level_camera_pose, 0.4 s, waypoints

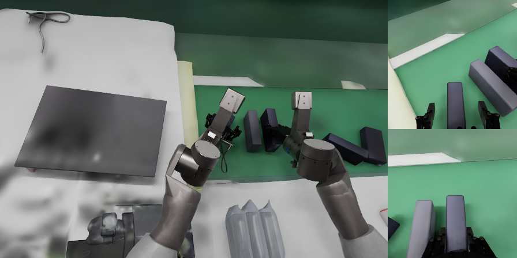R 345 654 423, 0 66 75, 100 1 0, 33. L 175 622 405, 42 52 74, 87 0 -50, 70. Camera 682, 11 85 51, 99 -13 0
R586663356500566575600501500033 L544656351542552574587500450070

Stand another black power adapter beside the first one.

R586667355500567574600500500000
